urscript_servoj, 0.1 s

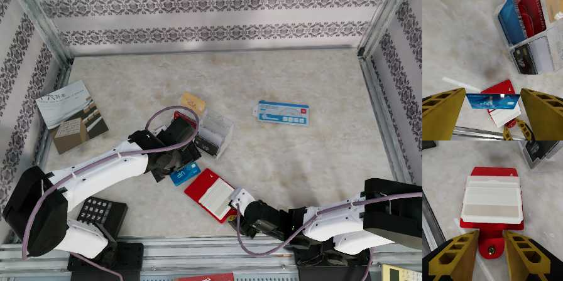R joints 75 76 9 20 16 18, 118 -58 16, 45 56 -69, 78 -63 0, 37. L joints -45 84 56 -43 -10 -71, 242 108 105, 35 -8 -93, 43 -87 24, 84. Camera -159 -12 942, 49 2 -87, -1 -100 -4
servoj([1.3108, 1.3264, 0.1575, 0.3553, 0.2819, 0.3071]) # right
rq_move(153) # right
servoj([-0.7919, 1.4605, 0.9689, -0.7576, -0.1799, -1.2430]) # left
rq_move(24) # left

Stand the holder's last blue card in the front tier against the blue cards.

rq_move(176) # right
servoj([-0.7746, 1.3400, 0.8123, -0.5550, -0.2723, -0.9690]) # left
rq_move(35) # left
